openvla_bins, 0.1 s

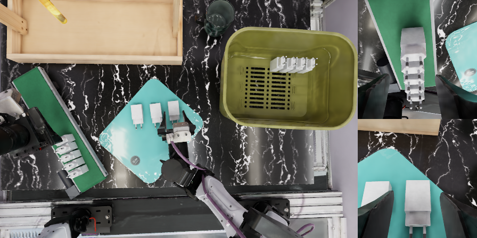R -14 -15 672, -11 -97 20, 99 -10 3, 56. L -361 63 571, -5 -10 99, 92 -40 0, 56. Camera 741, 4 -1 -100

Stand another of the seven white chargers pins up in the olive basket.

128 128 135 126 128 129 148 128 128 128 128 128 128 165
